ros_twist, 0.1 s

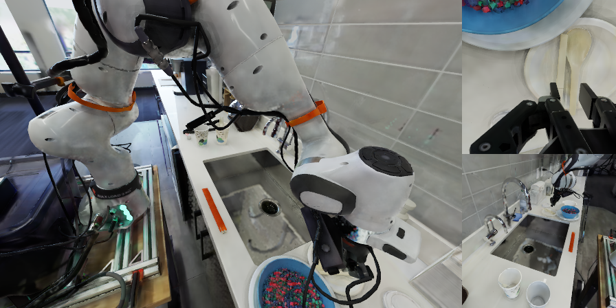R 541 -430 266, 21 -7 -97, 39 92 1, 29. Camera 159 -518 746, 33 75 -57, 93 -37 5

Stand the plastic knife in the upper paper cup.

twist: {linear: {x: 0.005, y: 0.001, z: 0.002}, angular: {x: -0.02, y: -0.03, z: 0.01}}
gripper: {position: 0.030}
